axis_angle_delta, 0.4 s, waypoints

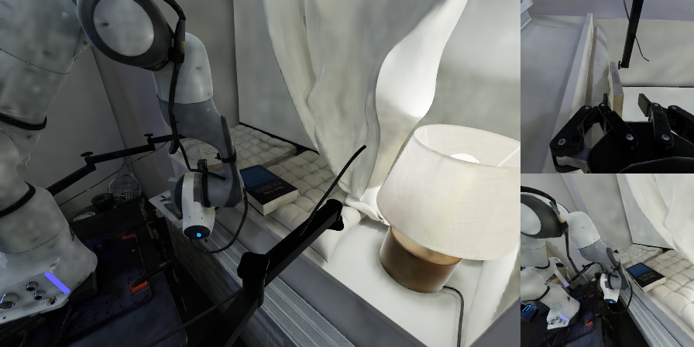R 453 224 82, 43 90 3, -2 -2 100, 53. Camera 205 -550 537, 47 71 -52, 84 -55 0

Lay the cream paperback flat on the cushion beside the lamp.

position: 1.8 3.8 -0.5; rotation: -0.60 0.38 -0.71 2.3; gripper: 5.4
